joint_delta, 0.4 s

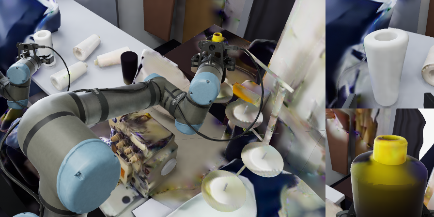R joints -91 -111 -92 2 116 -17, 775 -333 423, 86 42 -30, 47 -87 13, 70. L joints -77 -113 -147 51 123 -13, 467 425 164, 61 70 -38, 74 -67 -5, 87. Camera 49 -720 1014, 51 43 -74, 69 -73 5

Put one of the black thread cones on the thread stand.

R471476516536517589460
